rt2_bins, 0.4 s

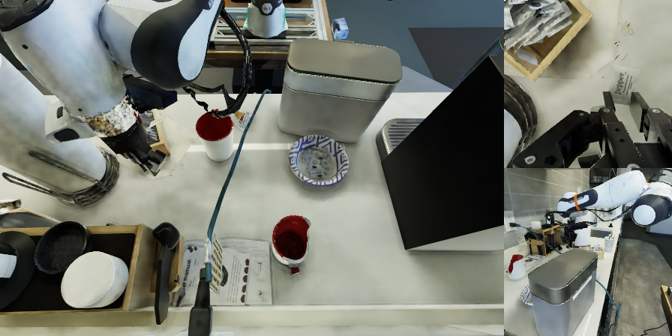R 753 -244 86, 4 -2 -100, 37 93 0, 24. Camera 982 5 557, -46 -3 -89, -6 100 0

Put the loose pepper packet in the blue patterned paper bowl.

0 128 128 128 128 128 128 225
